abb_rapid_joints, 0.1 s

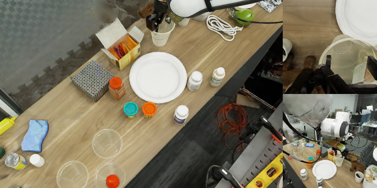R joints -46 53 48 -91 -45 124 16, 687 -85 160, 1 2 -100, 0 100 2, 58. Camera 289 415 989, 29 -29 -91, -71 -71 0
MoveAbsJ [-45.7,52.9,47.8,-91.2,-44.9,124.1,15.7], vmax, fine, tool0;
g_MoveTo 57.9;

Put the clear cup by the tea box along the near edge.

MoveAbsJ [-49.4,44.3,52.3,-99.3,-42.2,123.0,17.9], vmax, fine, tool0;
g_MoveTo 58.0;
